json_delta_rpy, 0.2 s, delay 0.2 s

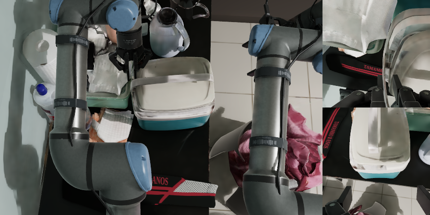R 699 -239 325, -8 57 -82, 99 14 0, 88. L 673 103 234, -52 -3 -85, 22 -97 -9, 16. Camera 146 -20 1382, 35 2 -94, 6 -100 0

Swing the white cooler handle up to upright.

{"left": {"position": {"x": 9.1, "y": 2.0, "z": 31.9}, "rotation": {"roll": 0.7, "pitch": -5.7, "yaw": -0.1}, "grip": 0.45}}
